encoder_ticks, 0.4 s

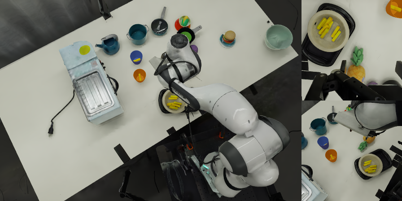R joints 35 4 -23 -121 2 126 83, 547 114 250, 1 0 -100, 95 30 1, 87. Camera 182 340 1389, 21 -7 -98, -30 -96 0
2442,2095,1785,672,2073,3477,2989,87

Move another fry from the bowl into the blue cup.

2441,2102,1784,681,2075,3473,2988,88
